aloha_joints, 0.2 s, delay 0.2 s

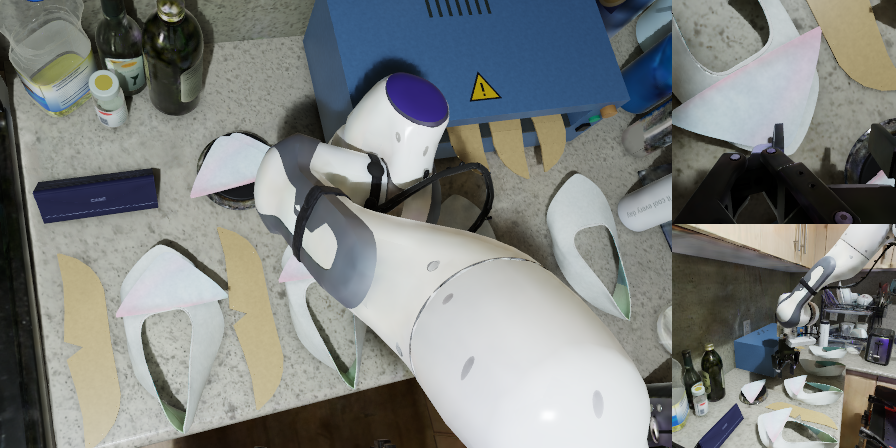R joints 7 21 -6 -123 15 138 8, 547 38 101, -9 15 -98, 34 93 11, 64. Camera 301 203 953, 27 -23 -94, -6 -97 22
[0.118, 0.375, -0.097, -2.139, 0.266, 2.409, 0.146, 0.73]

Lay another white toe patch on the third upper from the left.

[0.240, 0.506, -0.110, -1.966, 0.262, 2.383, 0.511, 0.73]
